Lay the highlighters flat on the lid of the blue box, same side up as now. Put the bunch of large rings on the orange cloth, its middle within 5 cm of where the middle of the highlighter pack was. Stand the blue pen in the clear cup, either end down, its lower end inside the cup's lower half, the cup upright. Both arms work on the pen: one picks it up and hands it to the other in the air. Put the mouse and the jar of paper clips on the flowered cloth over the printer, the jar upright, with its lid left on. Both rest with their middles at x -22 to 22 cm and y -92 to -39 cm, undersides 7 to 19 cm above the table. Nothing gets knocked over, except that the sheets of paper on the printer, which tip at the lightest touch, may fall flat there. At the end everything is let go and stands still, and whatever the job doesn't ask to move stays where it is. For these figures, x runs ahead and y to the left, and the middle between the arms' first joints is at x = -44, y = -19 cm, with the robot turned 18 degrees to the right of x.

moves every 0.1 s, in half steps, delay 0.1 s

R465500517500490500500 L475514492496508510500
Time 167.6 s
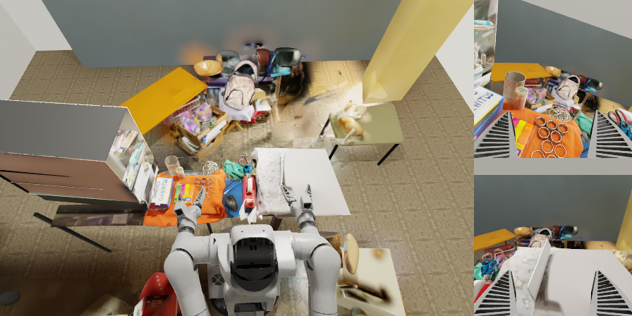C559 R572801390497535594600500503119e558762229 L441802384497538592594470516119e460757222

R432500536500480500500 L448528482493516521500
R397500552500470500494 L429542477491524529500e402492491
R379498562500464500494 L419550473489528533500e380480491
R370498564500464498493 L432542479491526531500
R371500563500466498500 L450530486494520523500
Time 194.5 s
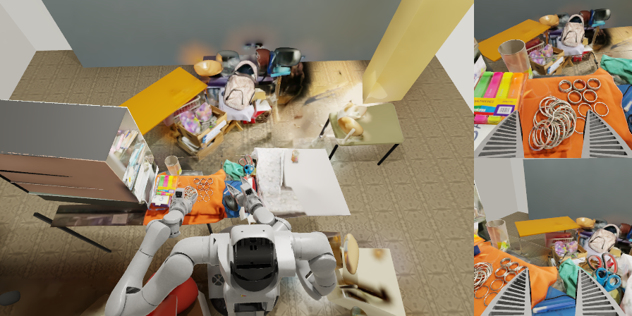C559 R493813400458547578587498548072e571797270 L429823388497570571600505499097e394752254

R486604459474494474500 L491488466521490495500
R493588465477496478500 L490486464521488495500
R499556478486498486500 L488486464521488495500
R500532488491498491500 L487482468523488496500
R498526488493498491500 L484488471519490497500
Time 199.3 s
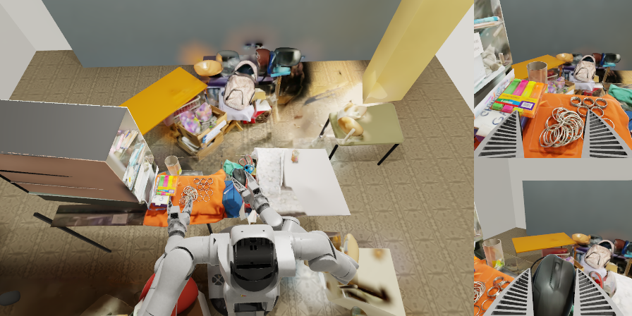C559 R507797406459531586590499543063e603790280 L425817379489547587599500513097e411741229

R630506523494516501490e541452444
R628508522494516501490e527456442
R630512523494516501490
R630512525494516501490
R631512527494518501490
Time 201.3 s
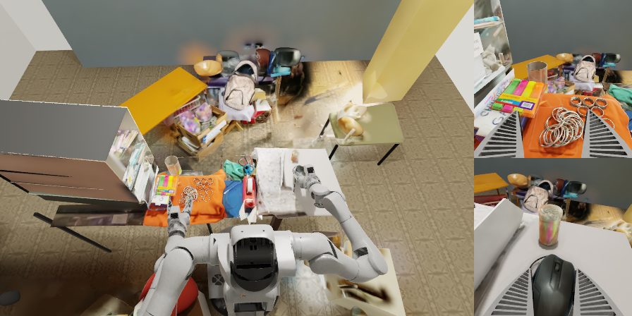C559 R589831426497567574598490514063e620778289 L425817379489547587599500513097e411741229

hold
hold
hold
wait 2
R500500500500500500525 L536504518496514499492
R500500500500500500525 L573506538494528501492
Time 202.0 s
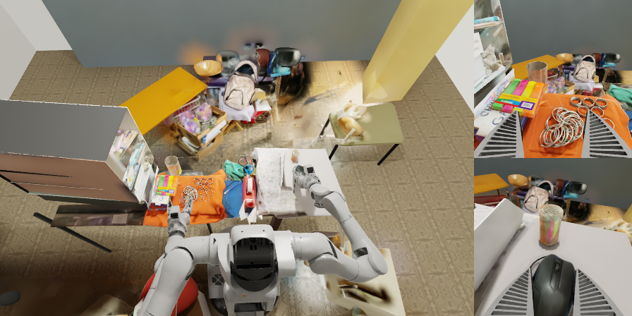C559 R589831426496567574598490514065e619778289 L425817379490548587599500512095e410742230

R500500500500500500518 L612506558491542503486
L629506569491550503491
R501466494512502504500 L634502574491554503485
R500430490523504508500 L630504575491554505490
R492408476532506515493 L622502574493550507485e445550655
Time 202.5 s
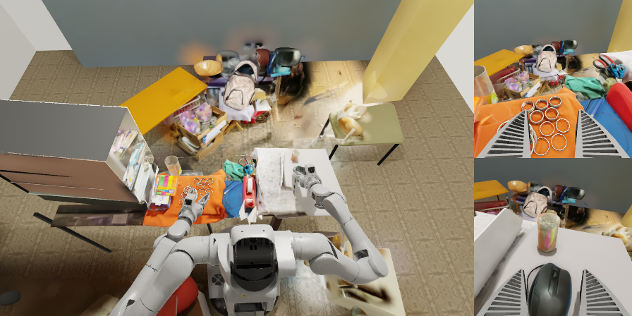C559 R590822427496560580599491512085e618777282 L456821394525556579596500471067e395750255

R487396470536504518493 L616500573495548507491e458540663
R460402461529496523488 L593500567495542507489
R434414459522488528494 L571502562494536509494
R406442465508476528491 L553512551492528511491
R390470468498466526495 L539516549492524511495
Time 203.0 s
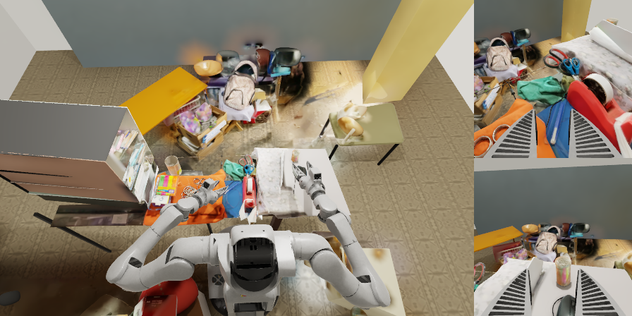C559 R579800421482539590598506516070e613776264 L479827404545564562581499442049e387757288

R377488470490460523492e516500527 L529524545490522513491
R377498472486458522495e521504548 L526530543490520515494
R386494478489462519493 L520538542487518518491
R394496481489464517500 L516548541484518522495
R418498483492472513500 L510538538489514519494
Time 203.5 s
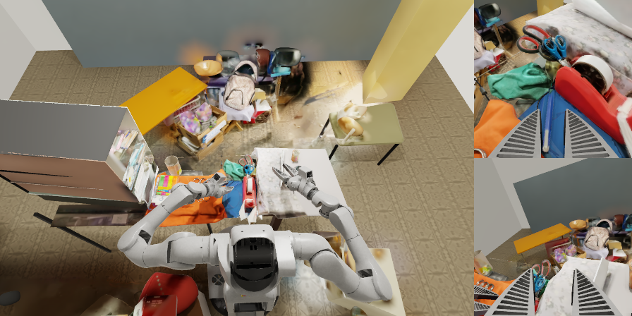C559 R549796414446538575584528546058e617775271 L488841408547578543569499427033e390759314

R441498491494478509500 L507522535492510513500
R469500493495488505500 L503510519495506507500
R492500499 L500496514e501488520
L499494506e497488506
L497494504
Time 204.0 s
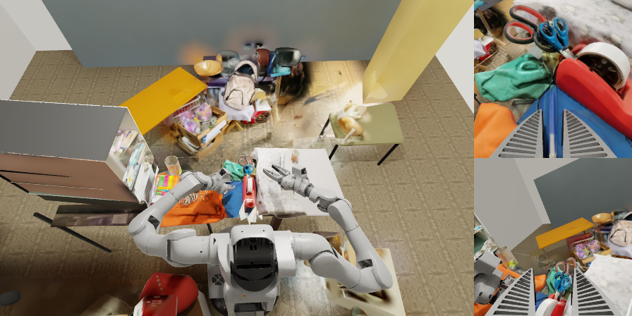C559 R538796412435536566576535555057e619775278 L489846413542584535564500423028e395760328

L500496502
hold
hold
hold
hold
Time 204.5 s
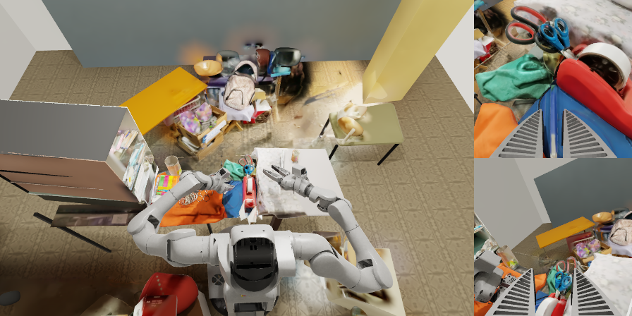C559 R538796412435537566576535555057e620775278 L489846413542584535564500423028e395760329

hold
L504518503
L510538504500502500500
L508542501
L504532503
L500526502
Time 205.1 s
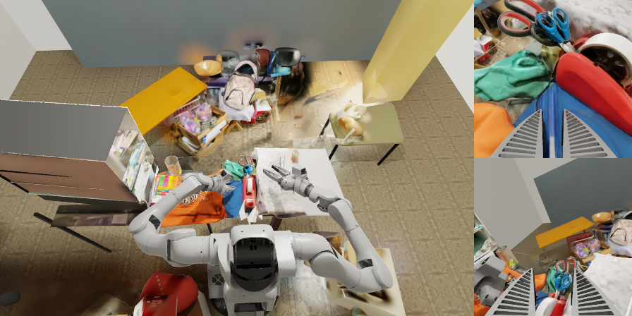C559 R538796412435537566576535555057e620775278 L490852413543583535563500423028e396761329

L500526498e500496502
L501518496500502500472e498494502
L495504503502500500472
L496502501500500500491
L496506497
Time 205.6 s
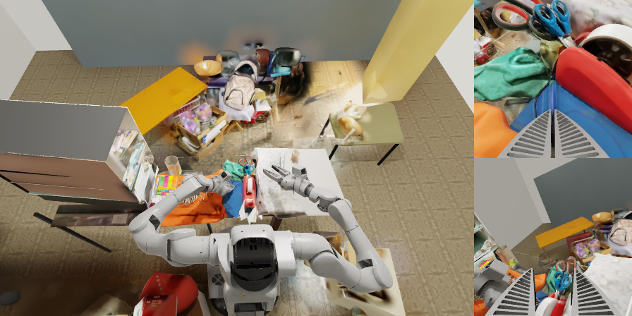C559 R538796412435537566576535555057e620775278 L491855414544583535563500422001e396761330

L497508495
L495508495
L495484495
L497460495
L496452497
L496458497
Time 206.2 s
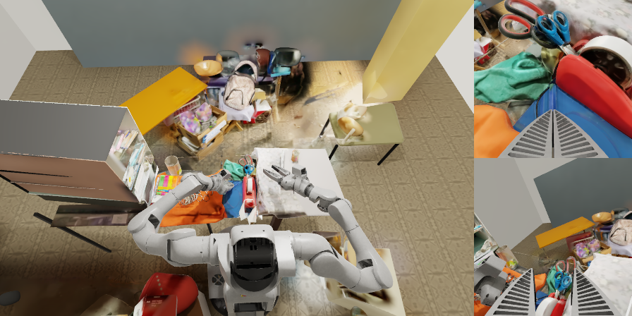C559 R538796412435537566576535555057e620775278 L491848414544583535563499422000e395759330

L496478497
L496496497e495488505
L498504498e497490504
L498500502
hold
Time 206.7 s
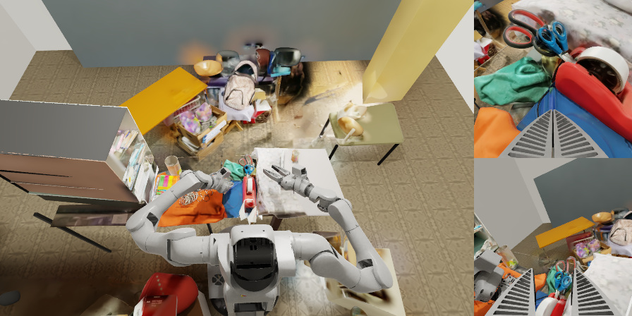C559 R538796412435537566576535555057e620775278 L490846413543583535563499422000e395757331

hold
hold
L500514500500500500514
L502524502500500500513
L504530503500500500524
L506530503500500500515
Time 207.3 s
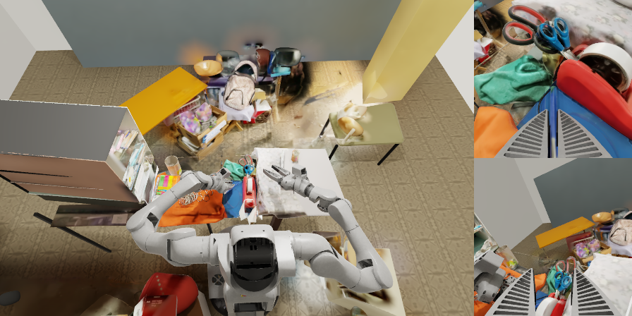C559 R538796412435537566576535555057e620775278 L490848414543583535563500422015e395758331

L504530501500500500511
L502530500
L502530498e503500505
L502528498e503498507
L497510506
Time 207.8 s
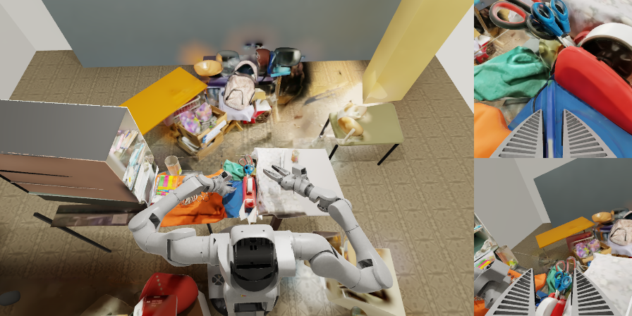C559 R538796412435537566576535555057e620775278 L492857413543583534563499422028e396759331

L497502506
L497500504
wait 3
L498502502
L497504504
L497504504500500500472
L498504502500500500472
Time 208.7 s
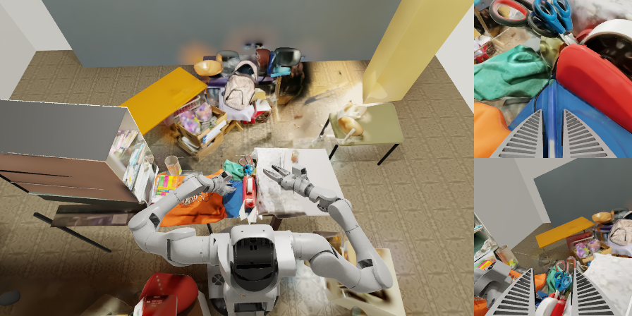C559 R538796412435537566576535555057e620775278 L491857415543583535563500423010e396759332

L503502496500500500490
L503502494500502500492
L503502494500502500492
L503502494498500500492
L501502496
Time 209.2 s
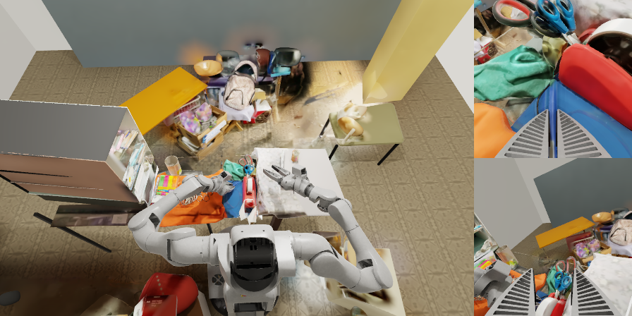C559 R538796412435537566576535555057e620775278 L491857415543583536563500422009e396759332

L501502496
L499502496
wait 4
L500464500
L500428500
R463508504491500505500 L479404507511494494492
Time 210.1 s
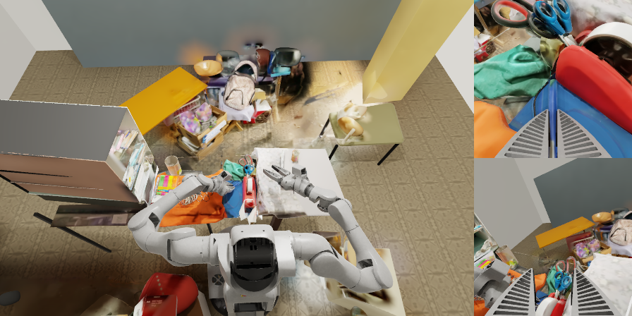C559 R538796412435537566576535555057e619776281 L491851413543583534563498423009e394756329

R428516507481500507500 L457404503520488487492
R397516512474498508500 L445442491521484485492
R385514520474500510500 L446472483519484485492
R382508526476500510500 L450486482517486484492
R382502530476500512500 L454488483514488486492e481446430
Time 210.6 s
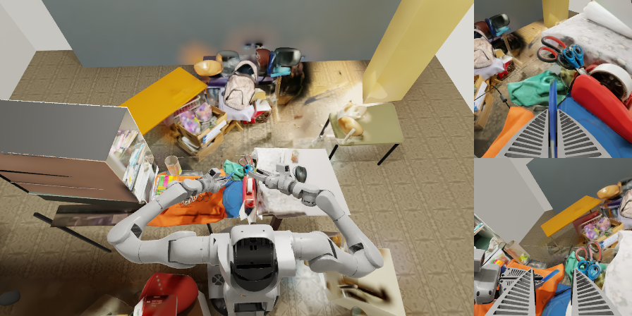C559 R516804412432546557572553545057e616781297 L481834415547571552572503431009e385745315

R377500533473500514500 L462488484512490488492e488460446
R371502532472500514500 L472502473508492489492
R372500530473500514500 L475504478507492491492
R374500527473500514500 L476498486507492491492e498482473
R399498522478502513500 L478496488507494491492e498506459
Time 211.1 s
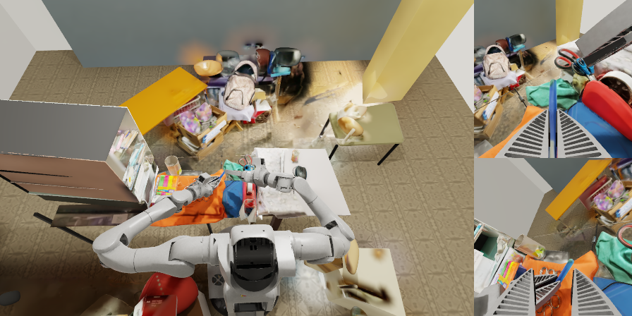C559 R485811415427553543566570528057e599791320 L472829415548559564578504438009e382734304

R420496520484502512500 L477506478506492491492
R456496511491502507500 L467496481510488485492
R483496505 L456484485517486482492e504560395
R495496503 L454486483515486482492e509568390
L453476491515484482492
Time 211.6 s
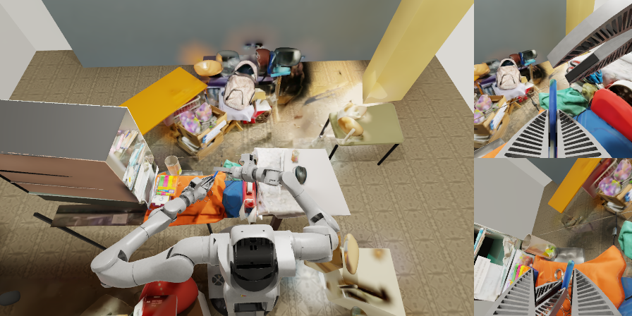C559 R473811418424553538563575520057e587793328 L463825413548547574583502445009e382739289

L472480498512490490492
Re510496504 L492492499505496497492
Re510496504 L502492500
L502492502
L502494502
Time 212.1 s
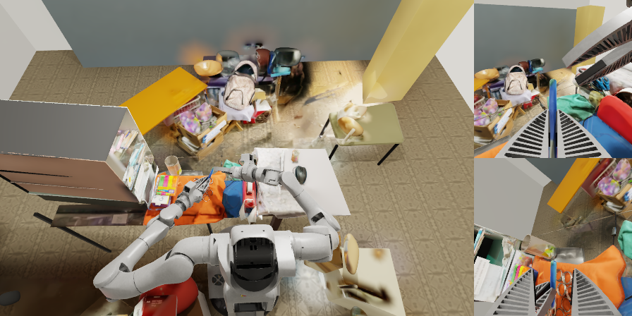C559 R473811418424553538563575520057e588792328 L458823412546540579587499450009e384745279

L502494502
L502494502
L502494502
L502496502
hold
hold
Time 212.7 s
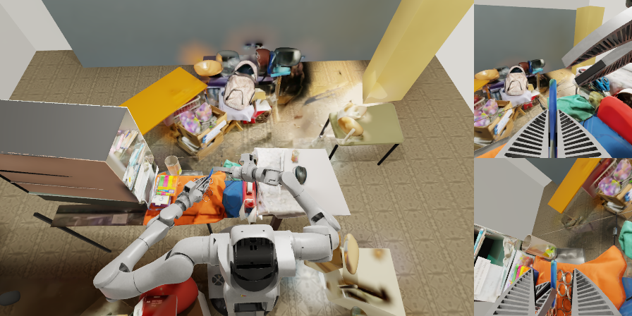C559 R473811418424553538562576520057e587792329 L458823412546540579587500450009e384745279

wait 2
R485512506
R470522513
R464528521
R466524523
R471520520
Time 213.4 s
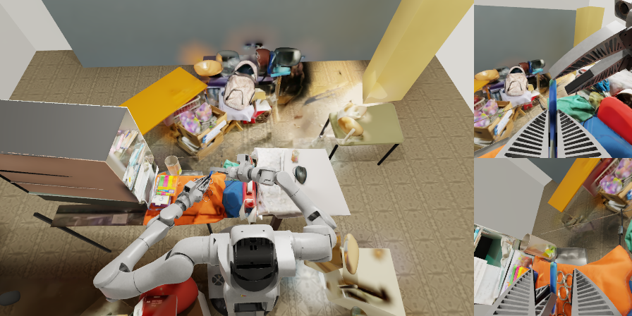C559 R466816421424553538562576520057e583793330 L458823412546540579587500450009e384745279

R475518518
R486510512500500500460
R497504506500500500460
R502500502500500500462
R502502500500500500488
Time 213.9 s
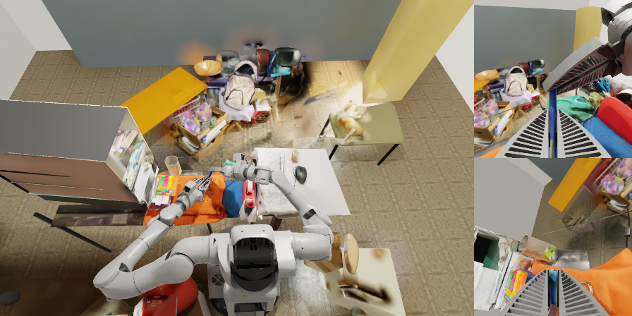C559 R463818423424552538562576520012e580793332 L458823412546540579587500450009e384745279

R500502500500500500490
R500502500500500500490
R502500500500500500490
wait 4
L500500498500500500534
L500500498500500500534
L500500500500500500526
L500500500500500500505
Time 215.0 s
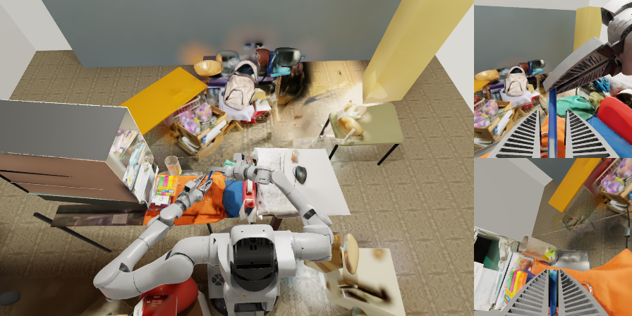C559 R463818423424552538562576520011e580793332 L458823412546540579587500450041e384744278

hold
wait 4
L486488475498494500500
L471476451498486500500
R486470512511494494490 L455490402492478501500
R472438524522490489490 L441496373490472500500
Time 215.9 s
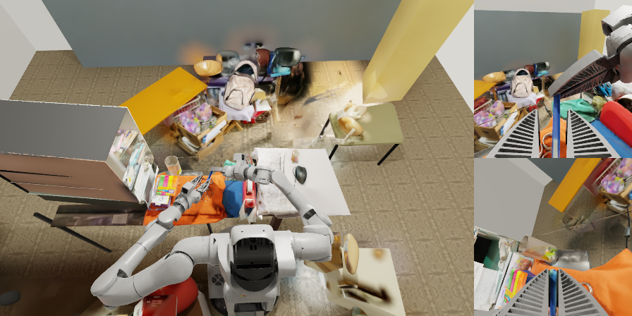C559 R462817423424553538563575522011e579792335 L453816406539539584590501457042e386740267

R449402539537486486490 L437506360488470500500
R434390544545482485490 L436506364490470498500
R412398547547480483490 L448502395494476499500e564452389
R395414546548480481490 L458502422496480499500e562466413
R378440539547480483490 L478500460496488499500
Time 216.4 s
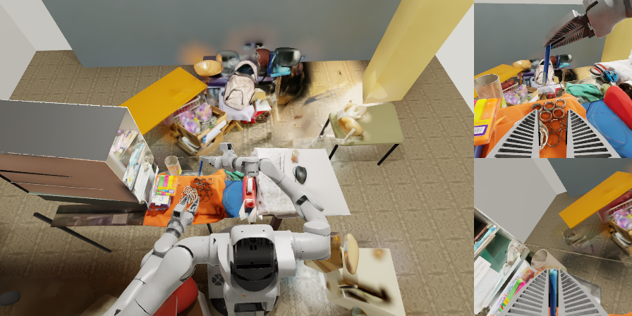C559 R445798433426550545567551554011e568783348 L440816378520544588597500477042e397729240

R371456536545480483490 L492500485
R367470534543482485490e407452536 Le517510482
R364468537543482487490e403448527 L498504498e519516481
R368478526538482488490
R377474525536484488490
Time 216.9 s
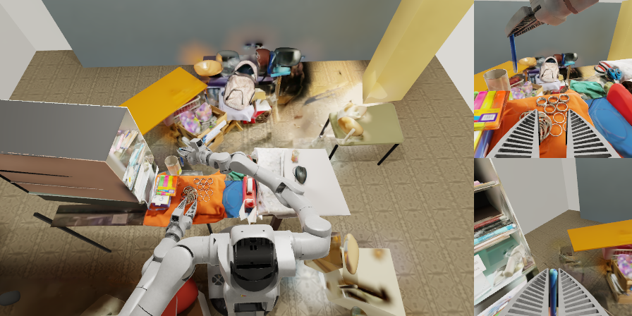C559 R414795441426544550561515578011e549772358 L439815376518545588598500480042e402729234

R405474521528488490490
R431474515521492495490 Le519516485
R464480509512496500490 Le519516485
R484486501
R496492501
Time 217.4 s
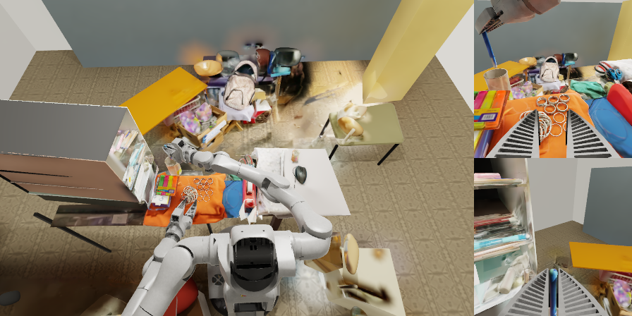C559 R401792444425541552557501582011e537764359 L439816376518545588598500480042e404730232

R496494501
R496494501
R496494501
R498494500
hold
hold
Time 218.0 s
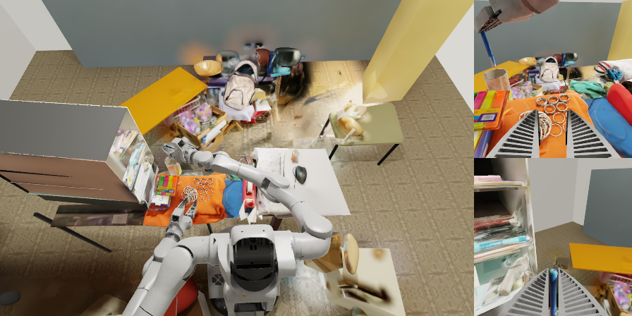C559 R400791444424540552557501582011e537764359 L439816376518545588598500480042e404730232

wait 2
R500530500
R500558500
R500586498
R500594498
R501598496
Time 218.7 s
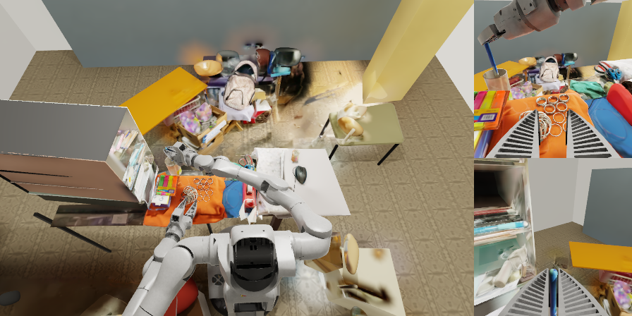C559 R400805445424539552556500583011e536767355 L439816376518545588598500480042e404730232

R499598496
R499582496
R499566496
R499544496
R497534493
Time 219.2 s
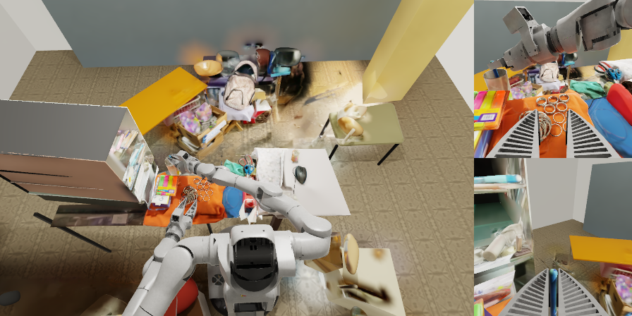C559 R400822445424540552557500582011e532771350 L439816376518545588598500480042e404730232

R497518495
R499510496
R499504496
R499504496
R499504496
R499504496
hold
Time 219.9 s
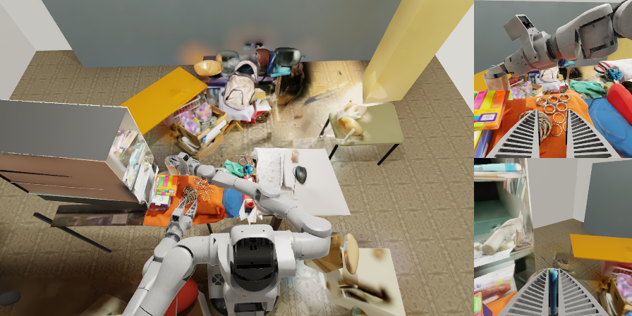C559 R400824444424540552557500582011e530771348 L439816376518545588598500480042e404730232

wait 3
R500500500500500500523
R500500500500500500523
R500500500500500500520
hold
hold
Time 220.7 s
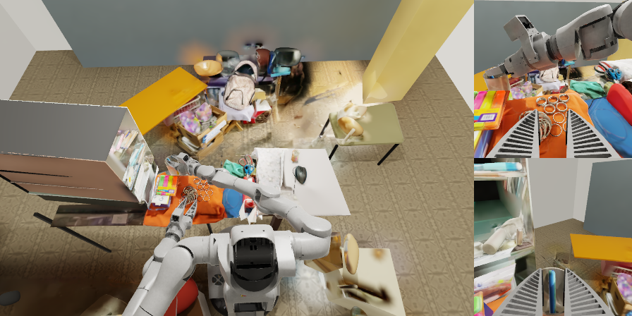C559 R400825444424540552557500582031e530771348 L439816376518545588598500480042e404730232

hold
hold
R509488495
R518476489
R537468482
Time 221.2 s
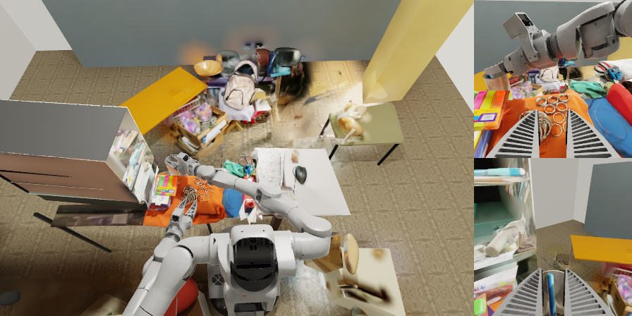C559 R400822442424539552556500583032e535773349 L439816376518545588598500479042e404730232

R550458478498504498500
R566454468
R574456457
R586466453498504498500
R591472450
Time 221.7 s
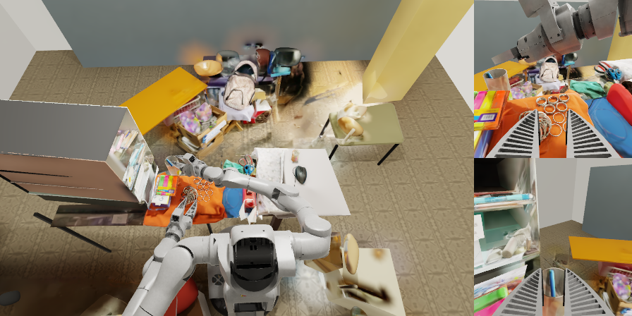C559 R415809433425539553558500581032e554779352 L439816376519545588598500479042e404730232

R578482454e571530477
R564488466498502498500e552526476
R536502479
R515506492
R506504501
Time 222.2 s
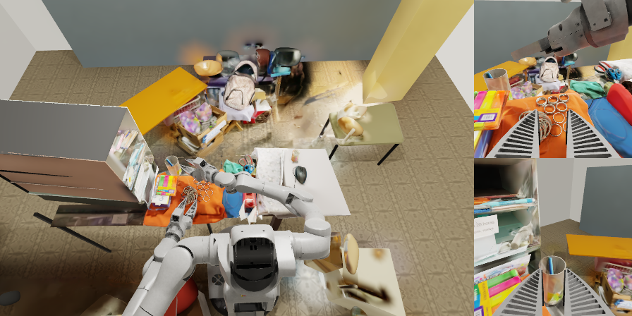C559 R426806426426540554559500581032e566783350 L439816376519545588598500479042e404730232

R506502503
R504502503
R504502503
hold
hold
hold
